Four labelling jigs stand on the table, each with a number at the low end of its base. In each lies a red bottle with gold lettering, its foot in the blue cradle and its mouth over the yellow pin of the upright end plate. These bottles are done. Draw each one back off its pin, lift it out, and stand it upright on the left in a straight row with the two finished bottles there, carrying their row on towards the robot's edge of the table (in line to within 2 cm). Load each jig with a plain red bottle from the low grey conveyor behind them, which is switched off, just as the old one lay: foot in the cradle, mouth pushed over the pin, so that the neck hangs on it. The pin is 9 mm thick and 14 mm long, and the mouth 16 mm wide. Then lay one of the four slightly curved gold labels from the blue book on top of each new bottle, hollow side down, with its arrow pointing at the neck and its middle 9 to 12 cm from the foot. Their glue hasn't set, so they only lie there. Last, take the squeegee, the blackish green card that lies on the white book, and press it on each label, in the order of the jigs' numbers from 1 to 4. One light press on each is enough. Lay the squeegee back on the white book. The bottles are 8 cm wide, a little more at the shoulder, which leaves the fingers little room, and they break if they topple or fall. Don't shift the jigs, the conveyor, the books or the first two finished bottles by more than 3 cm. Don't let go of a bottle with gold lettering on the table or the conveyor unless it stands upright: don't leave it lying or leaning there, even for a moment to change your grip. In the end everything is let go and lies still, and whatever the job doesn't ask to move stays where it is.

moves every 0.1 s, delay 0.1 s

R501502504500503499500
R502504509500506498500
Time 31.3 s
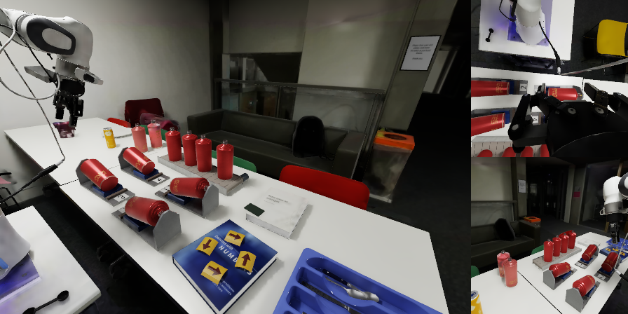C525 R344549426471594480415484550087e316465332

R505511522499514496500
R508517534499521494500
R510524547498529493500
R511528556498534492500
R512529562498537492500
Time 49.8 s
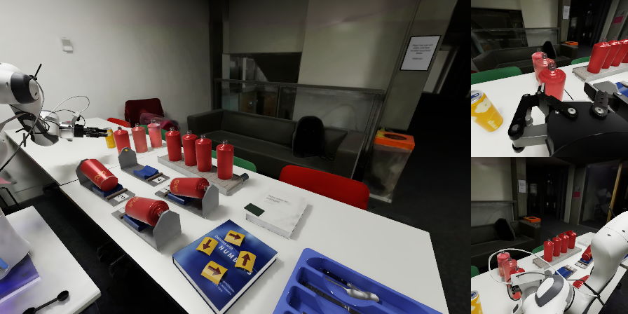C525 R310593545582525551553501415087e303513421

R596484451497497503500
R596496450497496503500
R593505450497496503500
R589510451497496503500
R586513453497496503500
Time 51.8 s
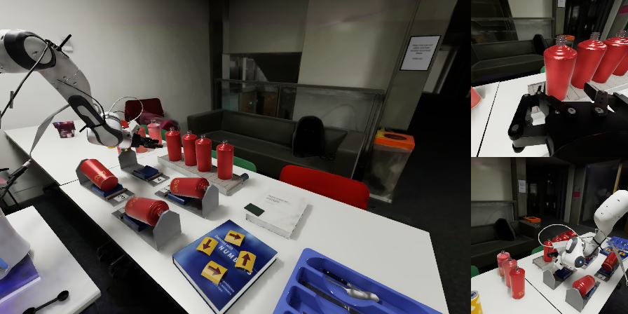C525 R397601519579532553555500417087e336491411

R499503502
R499502501
hold
hold
hold
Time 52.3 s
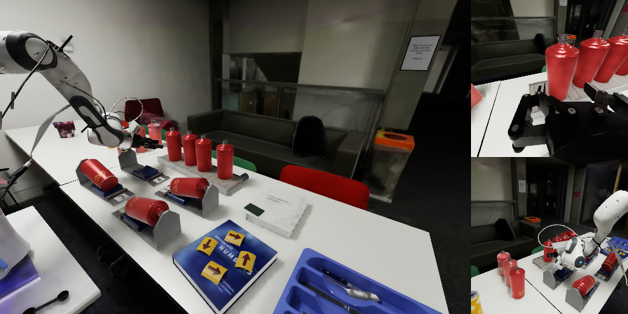C525 R397602520578532554557500418087e337491412

hold
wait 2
R503500502
R506501504
R514504509
R520508514
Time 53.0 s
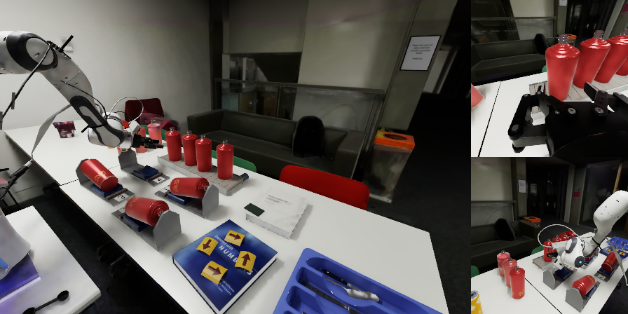C525 R398602520578532554557500418087e337492412

R523510517
R524512519
R521512518
R518511517
R514509515
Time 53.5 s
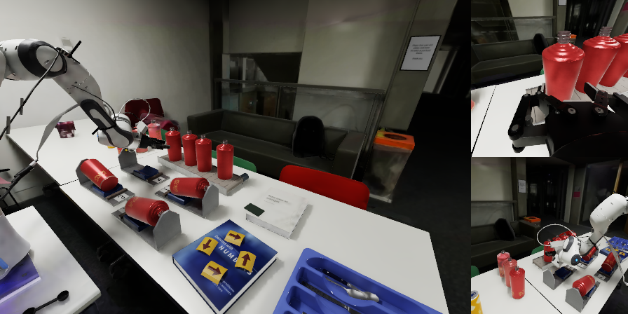C525 R406605525578532554556501417087e341496415

R512507514
R510506512
R510505511
R510505510
R510505510497499499500
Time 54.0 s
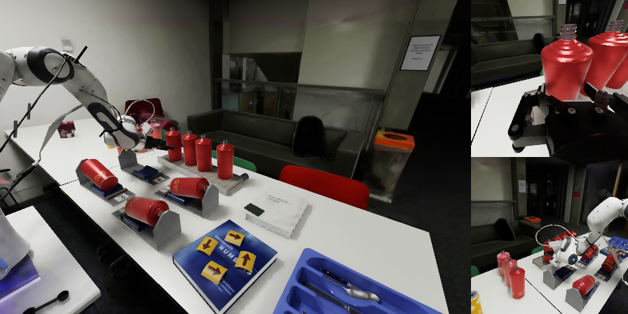C525 R410607528578532554556502417087e343501418

R510505510497499499500
R511505510
R510505508
R508504507
R506503505
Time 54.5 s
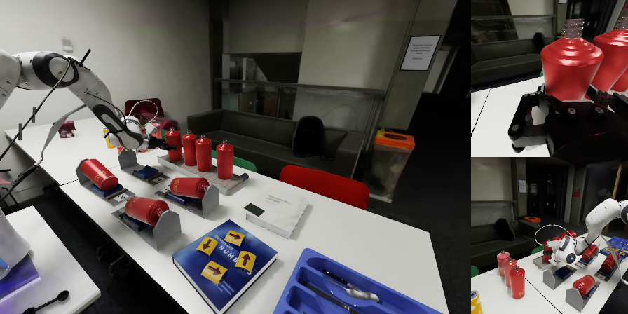C525 R413608531578533554556502417087e345503419

R504502503
R502502502
R501501502
hold
hold
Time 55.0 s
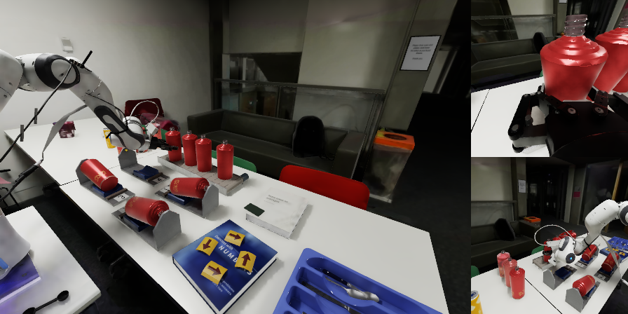C525 R415609532578533554556502417087e346505419

hold
hold
hold
hold
hold
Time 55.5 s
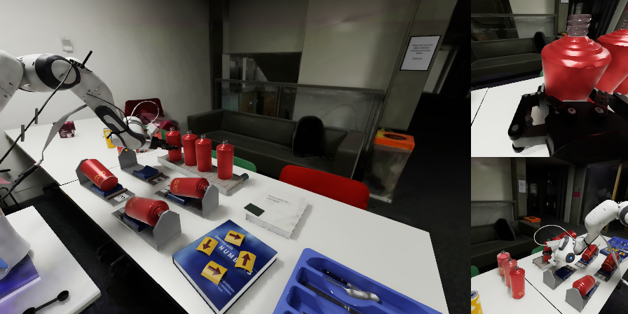C525 R415609532577533554557500418087e346505420

hold
hold
hold
hold
R501500499500500500460
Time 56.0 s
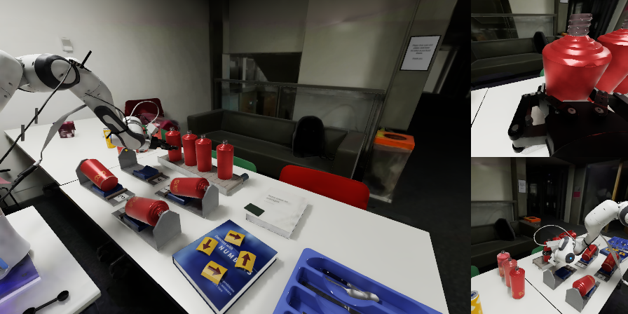C525 R415609532578533554557500418087e345505420

R501500499500500500460
R500500499500500500460
R500500499500500500460
R500500499500500500460
R500500499500500500460
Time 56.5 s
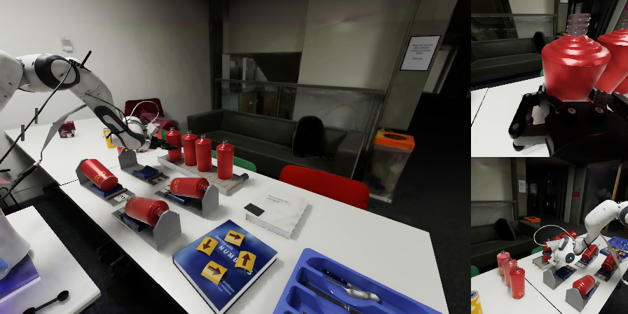C525 R415609532578533554557500418084e345505420

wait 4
R500494499
R499488498
R494474494501501501490
R489460490502502502490
R482449483506506505490
R477444476509509508490
R476450471514514512490
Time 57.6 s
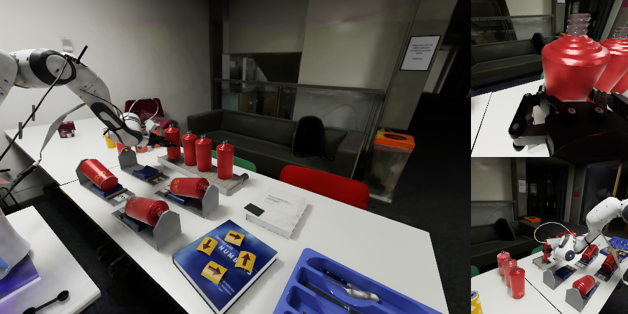C525 R413603532578534552554504416084e344501417

R478457467518519515490
R481468465523524519490
R484475464526528521490
R486480465528530522490
R487481466529532522490
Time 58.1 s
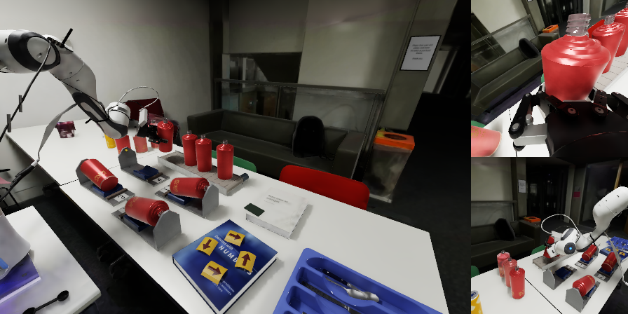C525 R406593525581540542531531410084e341491411

R488482468529533521490
R489483469529534520490
R490484471529535518490
R491485472529535517490
R492487473529536516490
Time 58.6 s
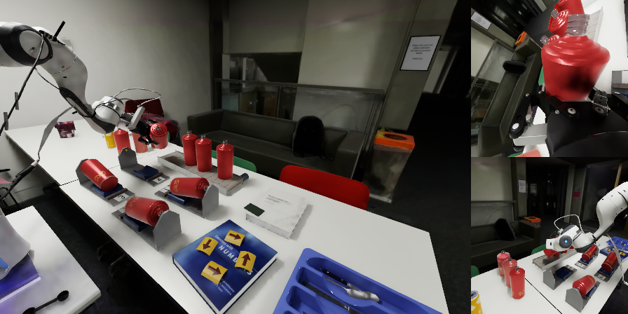C525 R400591515582553522477566429084e339486407

R493488474528537516490
R493488475528537516490
R493487477528538515490
R493487478527538514490
R493487479527539514490
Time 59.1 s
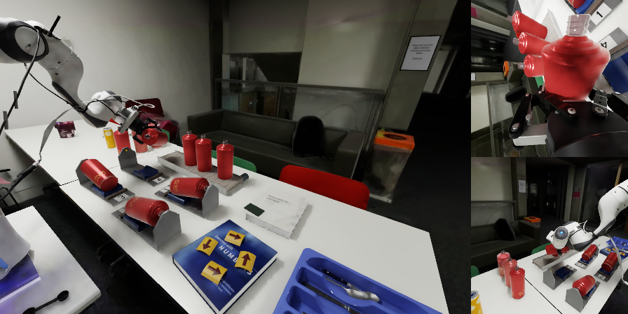C525 R396591508575565507438574476084e339484404

R493489479526539513490
R493489479525540512490
R493491480523541511490
R493492480521542511490
R492493481519543510490
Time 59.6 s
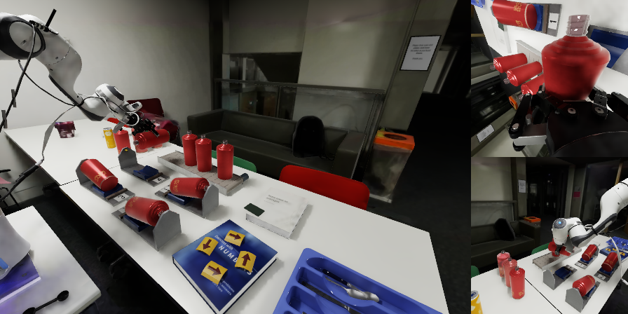C525 R393592503564577497427562528084e339482402

R492494481518544510490
R492495482516545510490
R492496482516545510490
R493496482515546509490
R493497482514546509490
